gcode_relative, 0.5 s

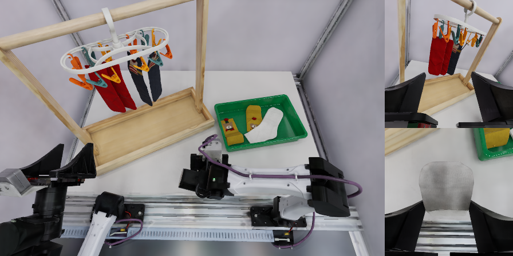R 154 -37 112, 76 0 -65, 0 -100 0, 78. L 94 315 404, 95 0 33, -10 -95 29, 87. Camera -121 8 864, 51 2 -86, 2 -100 -1

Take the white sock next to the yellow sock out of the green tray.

T1 G91 G1 X7.3 Y-6.4 Z16.0 A-0.3 B7.4 C-14.2 S72.6
